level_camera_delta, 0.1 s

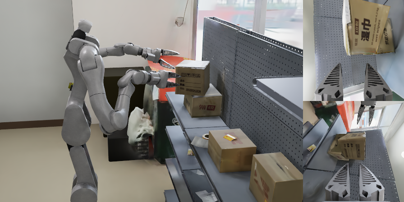R 154 577 1933, 74 25 63, 19 -97 16, 39. L 168 554 2328, 97 25 -4, -25 97 6, 97. Base. Camera 875, 0 34 94, 100 0 0

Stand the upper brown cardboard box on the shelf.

R500500500500500500501 L500500500500500500502 B500509500
